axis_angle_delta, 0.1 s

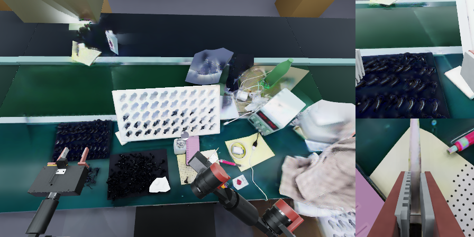R 414 -144 66, 36 -34 -87, -69 -73 0, 6. L 438 413 178, 93 2 -37, 1 -100 -3, 70. Base. Head 0 54. Camera 339 37 784, 37 -4 -93, 0 -100 5

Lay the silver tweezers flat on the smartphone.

right position: 0.1 0.2 0.1; rotation: 0.16 0.27 0.95 1.0; gripper: 0.0
left position: 0.0 0.0 0.0
base: 0.0 0.0 0.0
head: 0.0 -0.2
